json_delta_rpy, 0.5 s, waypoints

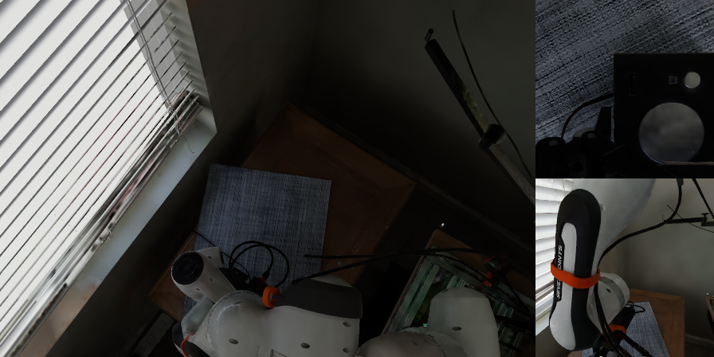R 425 92 41, -24 2 -97, 10 100 0, 87. Camera 300 131 1474, 14 -24 -96, -87 -50 0

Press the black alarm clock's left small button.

{"arm": {"position": {"x": 6.3, "y": -2.5, "z": 24.6}, "rotation": {"roll": 0.1, "pitch": 0.2, "yaw": -0.3}}}
